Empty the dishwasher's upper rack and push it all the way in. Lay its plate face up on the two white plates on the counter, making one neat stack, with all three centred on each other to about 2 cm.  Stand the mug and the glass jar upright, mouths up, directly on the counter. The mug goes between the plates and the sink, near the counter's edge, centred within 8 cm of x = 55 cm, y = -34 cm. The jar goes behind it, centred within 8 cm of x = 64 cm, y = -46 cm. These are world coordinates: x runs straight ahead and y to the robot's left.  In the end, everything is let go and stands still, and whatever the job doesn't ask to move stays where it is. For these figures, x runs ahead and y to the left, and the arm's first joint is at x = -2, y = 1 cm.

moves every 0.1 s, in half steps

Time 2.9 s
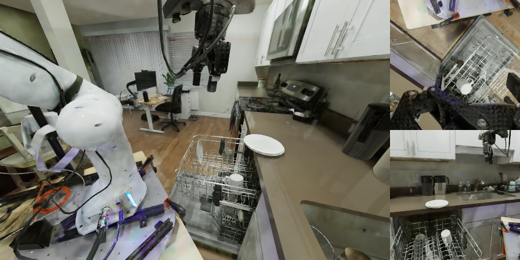C527 R508521341488599499459496591089e402463309

R500536542502490500500
R503570587504480501500
R503602625506470501500
R503618641507466503500
R504622643507464503500
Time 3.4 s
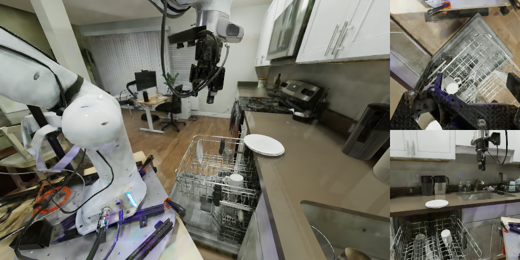C527 R509534358488599500447494585089e407461309

R505622641507464503500
R507620641509464503500
R507618641509464503500
R507618641509464505500
R509618642507464505500
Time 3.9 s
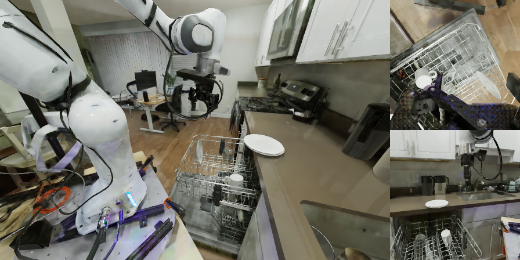C527 R509556385487599502429490570089e423454317

R509618642507464505500
R512618644507464503500
R514618648507464503500
R517618651507464505500
R519618653507464505500
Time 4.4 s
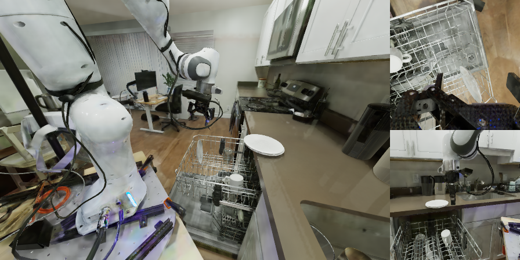C527 R508578410485599502416486552089e443453337

R519620655509464505500
R521622655509464505500
R519622655509464505500
R520622657509466505500
R518622657509466503500
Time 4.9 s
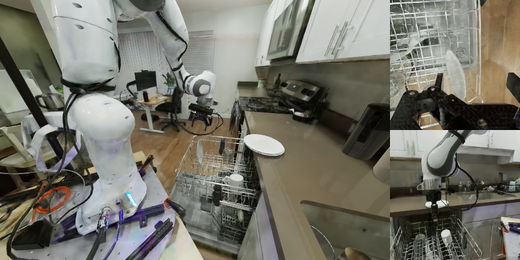C527 R509600436483599502406483531089e460462361

R516620643509470503500
R513618627507476503500
R511612599507484503500
R510606579504490501500
R510572553504494501500
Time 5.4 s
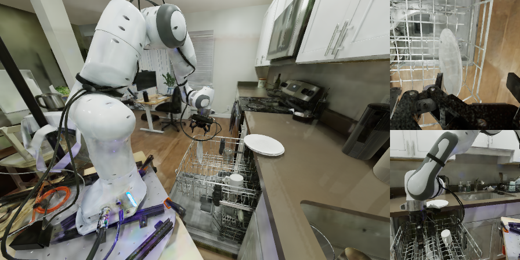C527 R509621454481598502404481519089e471477379

R509538535
R510510523
R509494517
R506490513
R503492510
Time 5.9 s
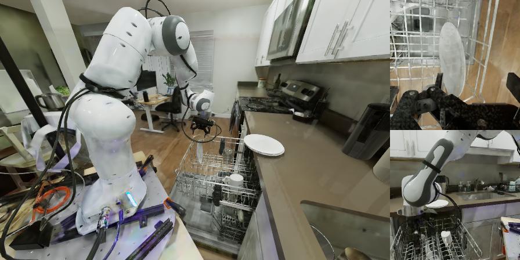C527 R510625457481598502404481518089e473482382

R501494506
R498496502
hold
hold
hold
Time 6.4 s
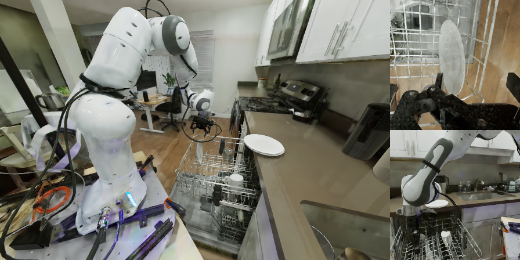C527 R510624458481598503403481517089e473482382

hold
hold
R501530508500504500480
R501562518500506498480
R498592525500506498462
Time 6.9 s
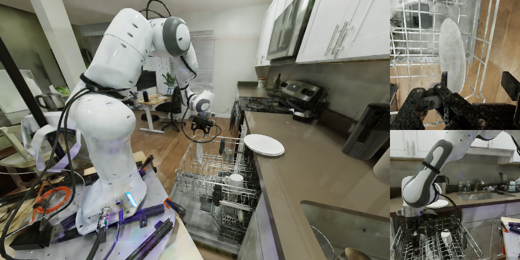C527 R510627458481598504403481518073e474483383

R499612531500508500472
R497618531498508500467
R494614529498506500476
R497584523498506498485
R499554520498504498494
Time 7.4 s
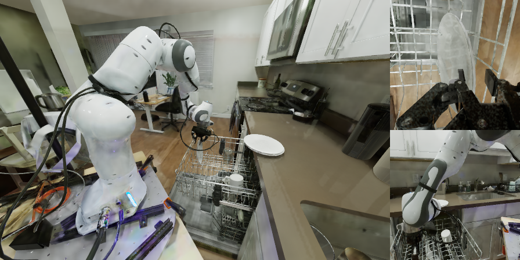C527 R508644461481598504404480519035e478495389

R502524516
R504506514
R503498510498504498466
R501498506498504498466
R498498502498504498469
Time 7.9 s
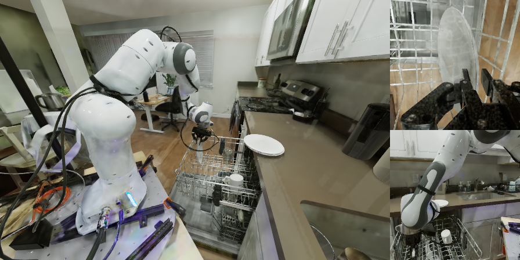C527 R509645462481598505404481519019e478496390

R498500500496504499478
R498498500496504499487
R498498500496504499494
R490452501496504499494
R483404505496504499494
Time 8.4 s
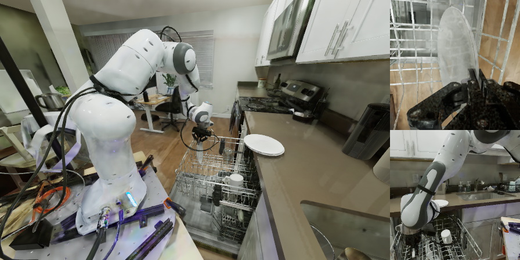C527 R509645463481598505404481519007e477495390

R474358504
R466324501496504499494
R467316483492504489494
R473322466489504481494
R487338443482506464494
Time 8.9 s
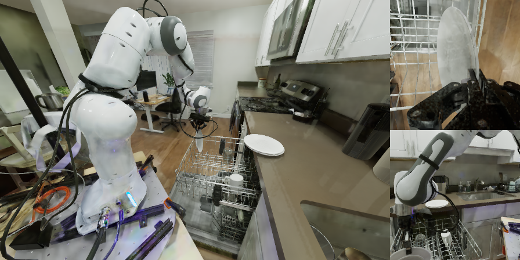C527 R507618467487599506403486520007e469480383

R502350431479508453494
R514358421479508441494
R520360418478510435494
R529370413480510432494
R539376407481512430494
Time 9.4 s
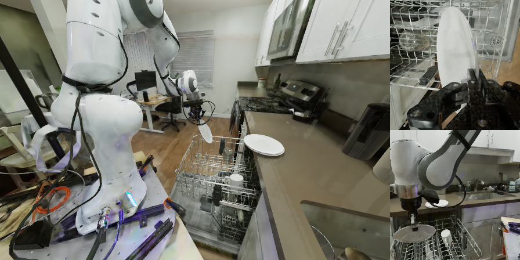C527 R512594456525597493406526521007e453465372

R553392399483510430494
R566404391485510427494
R579422381485508427494
R590434375485506427494
R599450368487506427494
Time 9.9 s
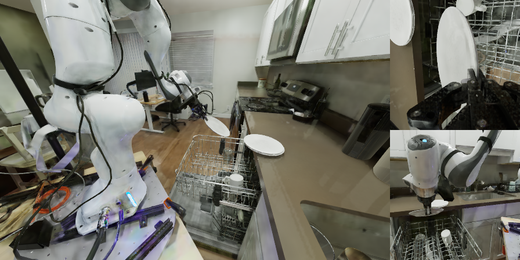C527 R525582436563575482427566517007e448459363

R607458364487504425494
R611462364487502427494
R612462370489502427494
R609468403493500442495
R607474435498500458495
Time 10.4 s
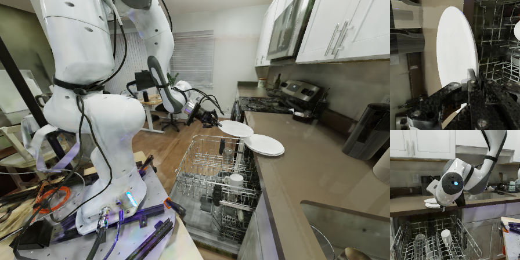C527 R542581412585546475454589510007e449459362

R581476474500500472494
R556472496501500480494
R536470511504498483494
R529468518504498485494
R527468518504498485495
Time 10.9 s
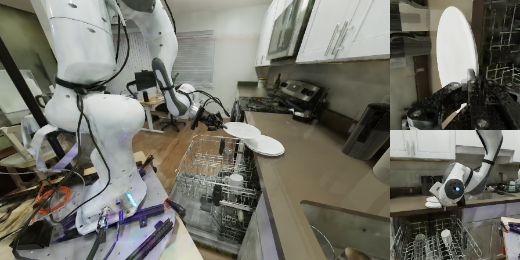C527 R549582407588541474460591509007e451460364

R527470516504498485495
R522474513502500488495
R515484506501500492494
R509492503
hold
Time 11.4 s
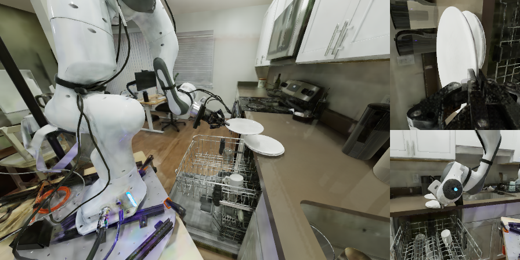C527 R552578409590536475465593510007e451460364

hold
hold
hold
hold
hold
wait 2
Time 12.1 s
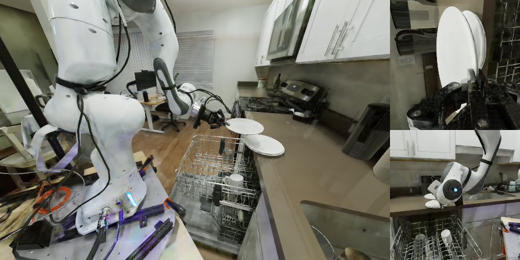C527 R552578409590536475465593510007e451461365

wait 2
R536514486500500502495
R577528472499500506495
R610542463500500510495
R631554460500500514494
R630560464500500514495
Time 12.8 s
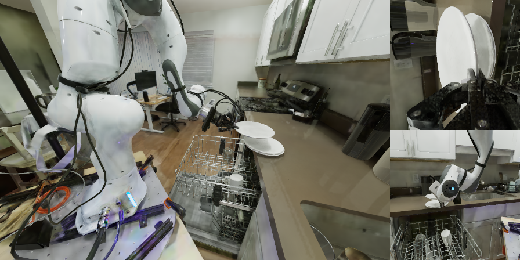C527 R566581402589538475463593509007e456464368

R619562472500498514495
R591566486500498512495
R568568496500498510494
R543570504501498508494
R529572508503498506495
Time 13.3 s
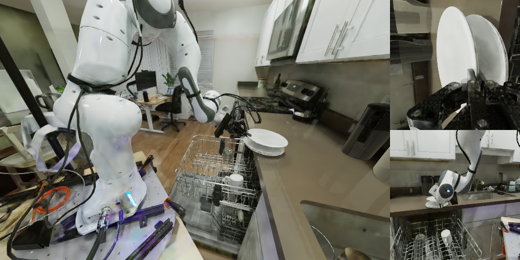C527 R581590398587541473460591507007e465471375

R517556507503498506495
R511540508503498506495
R507524507505498505495
R505516505505498507495
R503512504505498507495
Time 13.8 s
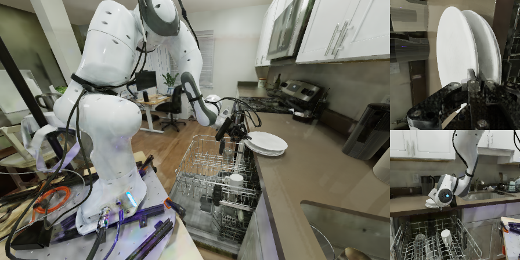C527 R582595399588540474460591506007e467474379

R502514502505500507495
R502510500505500505495
R500506500
hold
hold
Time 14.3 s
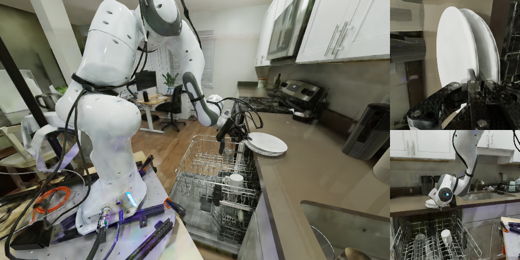C527 R583596399587543475458590508007e468475378

R496502503
hold
hold
hold
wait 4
R500492498501500508514
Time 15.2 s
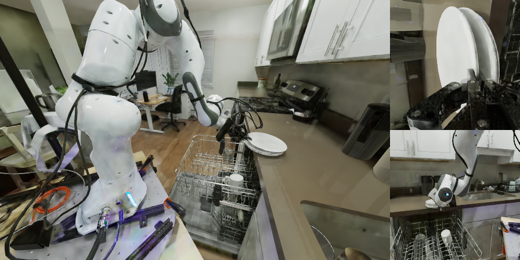C527 R583596399587543475458590508007e468474377

R502484498504500516512
R505482495506500523519
R509480493504500528510
R507484491504500526507
R505488491502500524500
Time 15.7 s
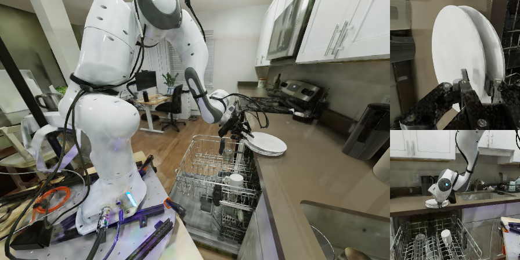C527 R584594399581555478446583513026e469471372

R501494494501502520500
R501498496501502518500
R473492506500500514500
R444486515498500512500
R416480521498500512500
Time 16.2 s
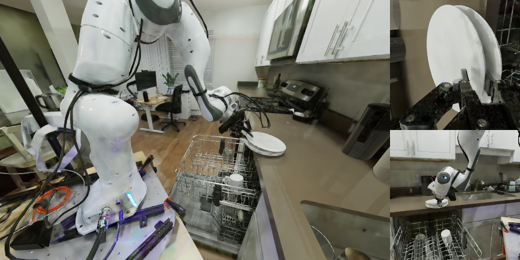C527 R581593401575563480439578515026e469469368

R398476520498500512500
R391470513498500510500
R386468507495502509500
R393492530516526500500
R401518553537550492500
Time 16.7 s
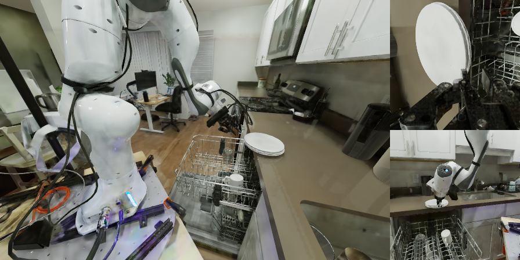C527 R564589409572567482437574524026e462463364

R410540576554568484500
R420558585560578481500
R438572586564580480500
R458584585566582480500
R481598578568582484520
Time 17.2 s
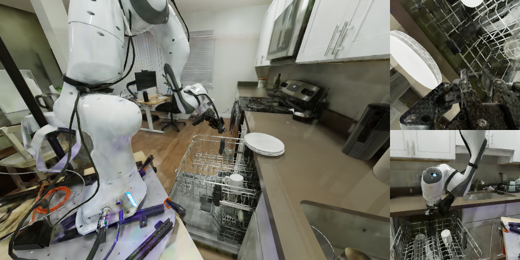C527 R550597426569570480467555577027e459467372

R498606569571580485520
R512616563575578489534
R520624564577574490525
R523628561580572492532
R529630560580572492524
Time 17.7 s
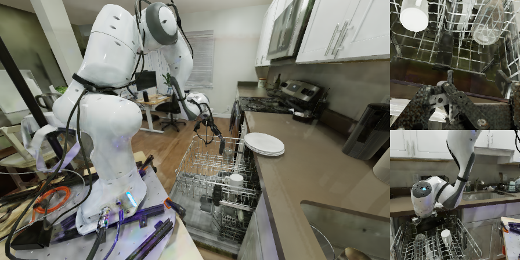C527 R550614438565575486513508599067e463479385

R530632552572566493527
R530630548564558492518
R527628534542538494510
R526624522523520494500
R520590513509508495500
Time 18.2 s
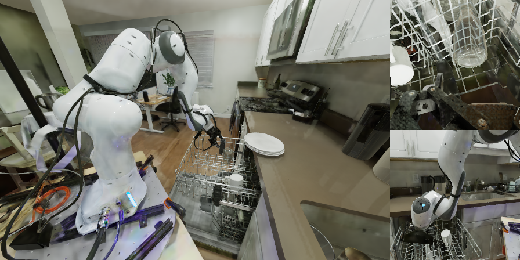C527 R554634444562578492541476588089e468494395

R514558510e490562540
R509532509e484540529
R505516507
R501512506
R500514502
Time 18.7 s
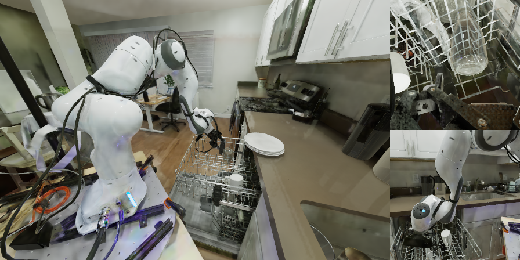C527 R556638445564577493541474587089e468499398

R498516500
R500514498
R500508498
hold
hold
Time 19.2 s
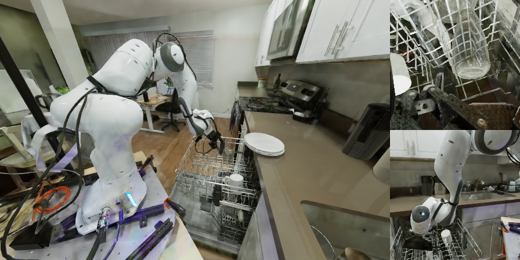C527 R555640445564576492541474588089e467502400

hold
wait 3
R516518500
R534540499501500504500
R551560500
R563576501499498506500
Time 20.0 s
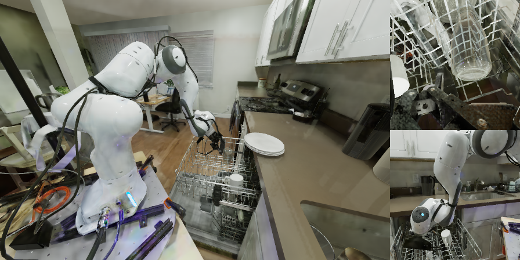C527 R559643444564576492542474587089e469505400

R565582502499496506500e548590509
R564582507499496506500e543592506
R558578507499496504500
R556574508498494502500
R542556508498494500500
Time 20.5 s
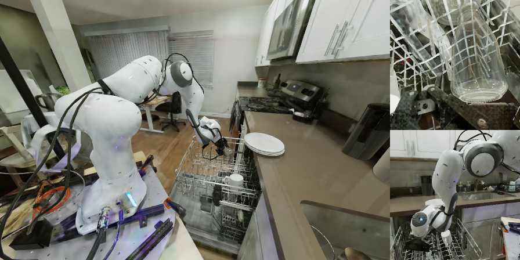C527 R569656443562578492543475587089e475518401

R529538508
R517520507
R507508509
R503502506498496502460
R499498504498496502460e491502505
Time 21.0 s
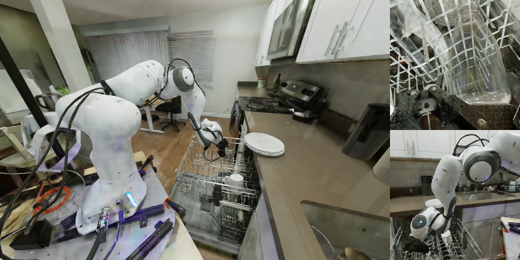C527 R571658445562578493543474587082e477522401

R498498500496496503460e489502506
R498498498496496503460
R497498496496496501460
R497498496496496501460
R497450496
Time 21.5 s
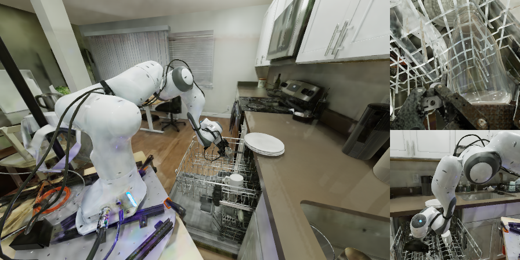C527 R572658445562578493542474587076e476521401

R497404496
R495358497
R493324495
R485308480
R474310463494502503490
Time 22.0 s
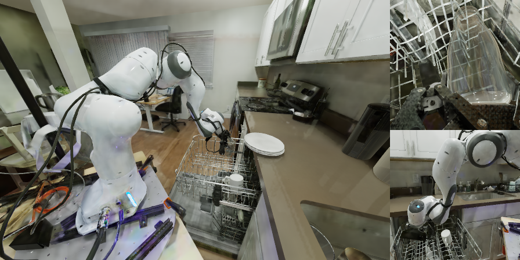C527 R574636448563577496540472587076e474507398

R459316442492504503490e448330435
R448322425492504503490e442332422
R438324410492504503490
R432326401493502505490
R431332391493502505490
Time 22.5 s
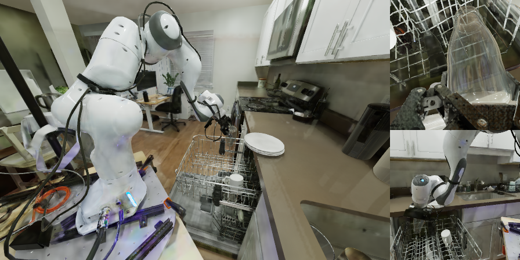C527 R570606439563577494541473587076e466482386

R434336385491502505490
R440350372489504506490
R445362363486506504490
R451380350484508504490
R456394343484510504490
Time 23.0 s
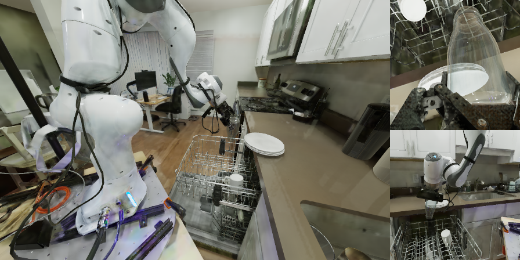C527 R564583417561578486547479586076e458462364

R464410331483512507490
R471420324481512507490
R477426319479514507490
R482428317479514505490
R493432319481514505490
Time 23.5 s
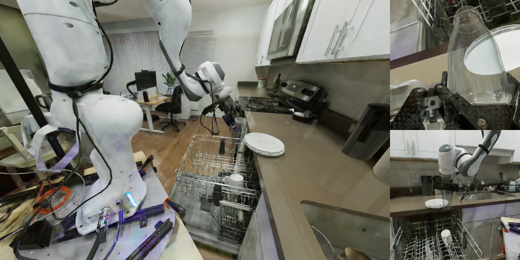C527 R562573389555579472557490582076e454455344

R504436323483512505490
R525446330486510502490
R542454336488508502490
R567466344490504500490
R587474351490502500490
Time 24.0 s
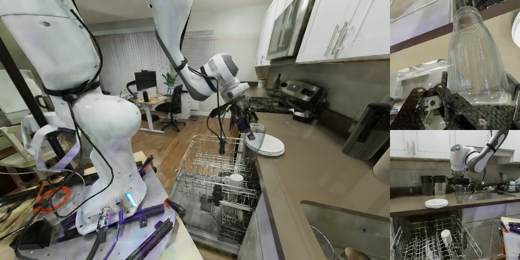C527 R568568355548578461564499576076e452453330

R607484362493498497490
R622490370493496495490
R610512398491496495490
R590532428489496496490
R561544462490496498490
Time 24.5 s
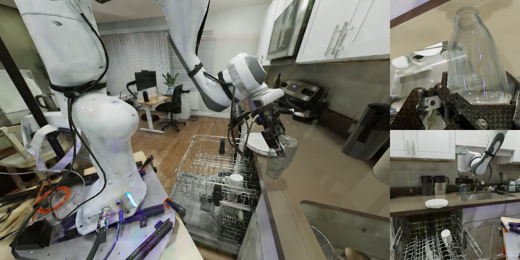C527 R582570335549579462564497577076e457455334

R542546485490498498490
R533536493491498497490
R528526496493500497490
R525518492
R523514492
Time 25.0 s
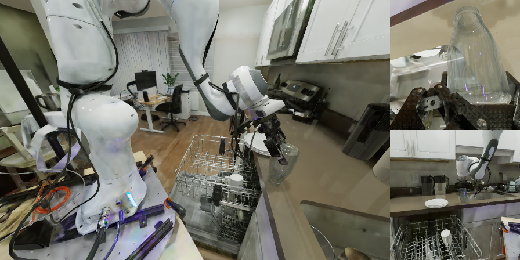C527 R585577335549577460563500578076e464458344

R517516491
R511516490
R507514491e515508508
R505514491
R505514491
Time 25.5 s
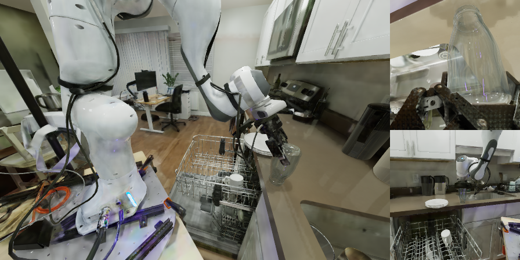C527 R586577334550577460563499578076e465458345

R503514491
R501514494
R499514494
R497514494
R495514495
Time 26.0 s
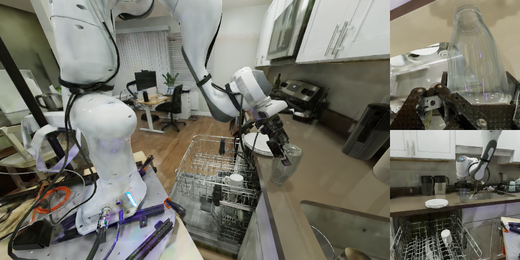C527 R587577334550577460563499577076e465458345

R495514495
R495514495
R495514495
R498508498498500502514
R500502500498500502513
R500500500498500502513
R500496502498500500507
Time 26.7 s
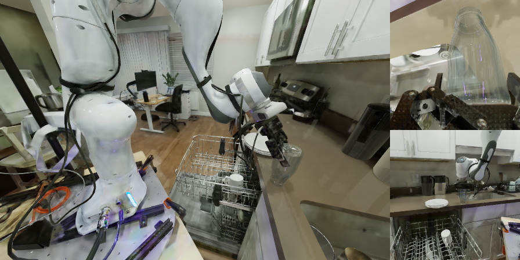C527 R587579334550577459563500578089e466459346

R485484519
R467474533
R456472541497500494500
R446470543494500489500
R452476534485502478500
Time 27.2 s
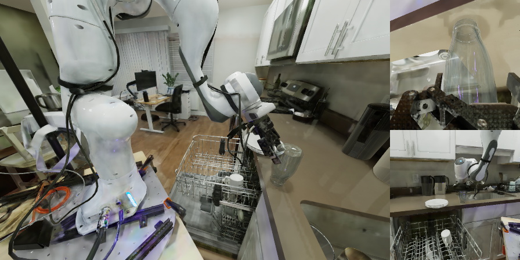C527 R583580339552574457563501578089e464458346

R461482522477502467500
R476490514469502458500
R487496510466500452500
R497500507462500449500
R505504507459500445500
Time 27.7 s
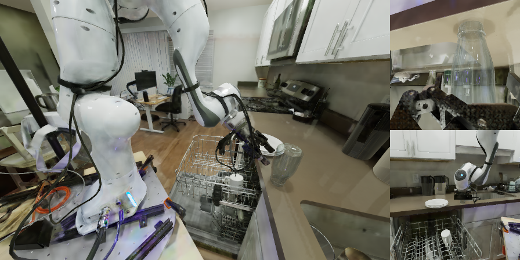C527 R577582340567550445563501577089e464460353

R509504509457500444500
R514504512457498442500
R516498514462498451500e561558557
R520492515472496462500
R526484508481498468500e610520412
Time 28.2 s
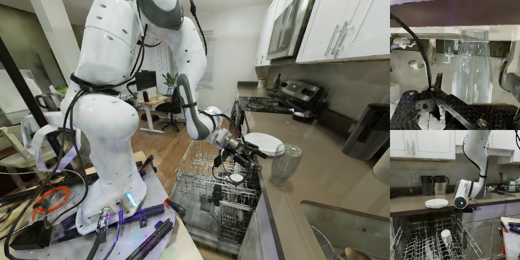C527 R575590342576517437563504578089e473472369

R530470499488500472500e623514362
R530458496490502471500e619520350
R528454498489502467500e611532362
R523464503477500457500e644590355
R519478505468500448500e659644373
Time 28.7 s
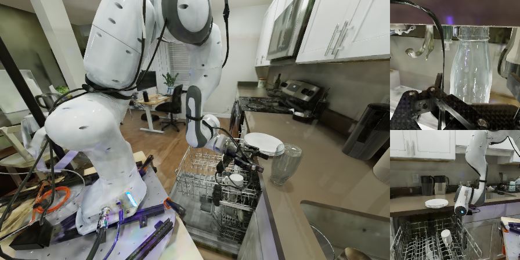C527 R576589341578504438562502578089e491476351

R515490504474502459500e626630410
R510502500484506472500e585600447
R509494503489508483500
R511472506492504487500
R511456508492502489500
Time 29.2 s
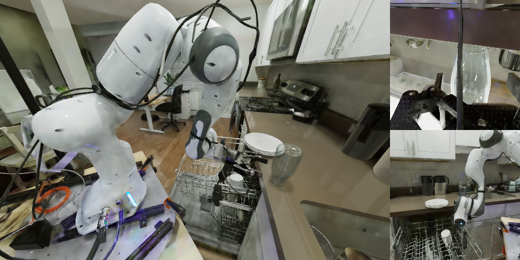C527 R577593341577488437563500578089e507494340

R511452504492500489500
R508460501493500493500
R506472499493500497500
R502482500
R500488502
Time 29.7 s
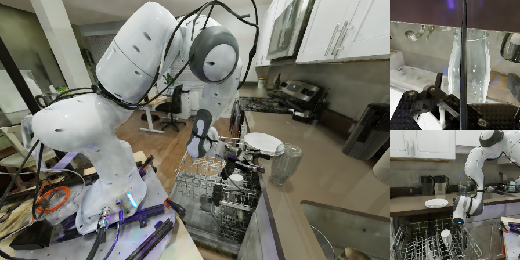C527 R578588341576483437564499577089e507493340

R498494502
hold
hold
hold
hold
